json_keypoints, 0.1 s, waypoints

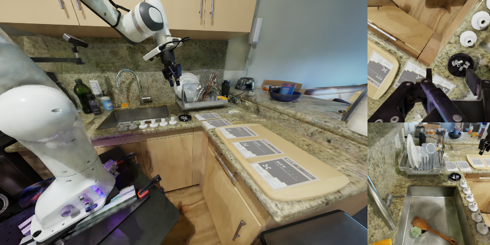R 489 27 440, 12 -19 -97, 9 98 -18, 51. Camera 41 -440 534, 66 60 -46, 66 -75 -2
{"arm": {"points": [474.8, 49.8, 556.8, 486.1, -7.6, 446.2, 492.5, 61.9, 433.6]}}

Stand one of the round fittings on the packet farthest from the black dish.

{"arm": {"points": [479.7, 76.3, 484.9, 486.1, 23.3, 371.5, 508.3, 91.6, 363.9]}}
